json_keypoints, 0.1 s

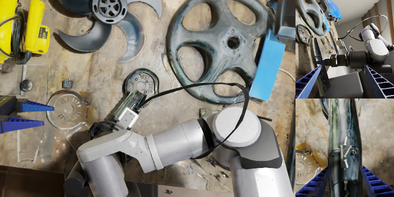R 218 -18 75, 23 -14 -96, -58 -81 -1, 68. L 278 149 226, -2 -100 1, -29 2 96, 103. Camera 297 3 861, 3 -16 -99, -1 -99 16
{"right": {"points": [191.5, -0.7, 190.9, 244.1, 18.1, 75.9, 192.9, -53.9, 74.6]}, "left": {"points": [280.6, 268.7, 224.7, 260.4, 149.7, 284.6, 296.1, 147.7, 167.3]}}

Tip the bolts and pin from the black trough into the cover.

{"right": {"points": [203.8, -9.8, 195.5, 236.4, -2.2, 77.8, 209.2, -40.5, 77.2]}, "left": {"points": [280.3, 268.8, 224.7, 260.2, 149.7, 284.9, 296.0, 148.0, 166.8]}}
